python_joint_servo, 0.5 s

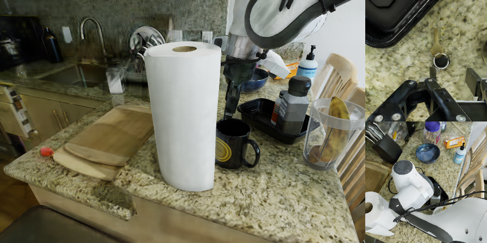R joints 22 13 -10 -110 8 128 -32, 614 151 71, 8 7 -99, -63 78 0, 45. Camera 270 566 373, 68 -51 -53, -60 -80 -2
arm.servo_j([0.383, 0.221, -0.170, -1.919, 0.132, 2.241, -0.556])
arm.gripper.move(0.045)

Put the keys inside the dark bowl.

arm.servo_j([0.375, 0.226, -0.171, -1.945, 0.156, 2.295, -0.571])
